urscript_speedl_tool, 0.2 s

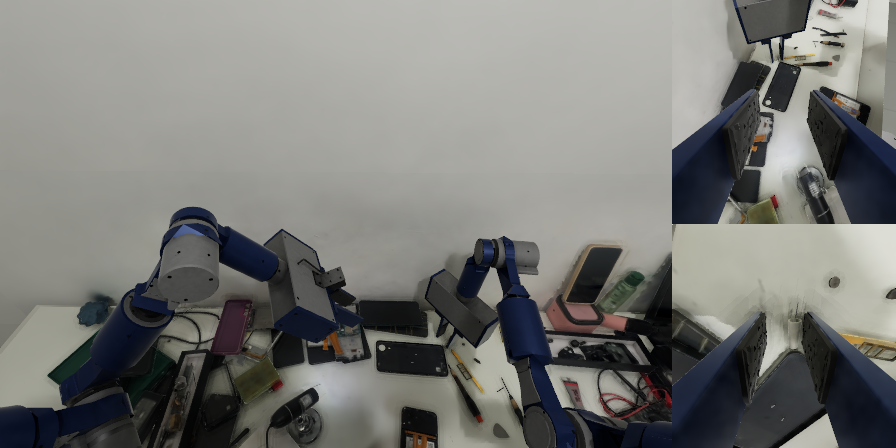R 276 731 414, 0 100 0, 54 0 -84, 25. L 26 479 323, 62 77 16, 26 0 -97, 35. Base. Camera 748, 0 66 75, 100 0 0

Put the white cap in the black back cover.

speedl(in_tool([-0.001, -0.001, 0.018, 0.00, 0.00, 0.00]), a=5) # right
rq_move(183) # right
speedl(in_tool([0.000, 0.000, 0.000, 0.00, 0.00, 0.00]), a=5) # left
rq_move(154) # left
set_base([0.000, 0.000, 0.00])
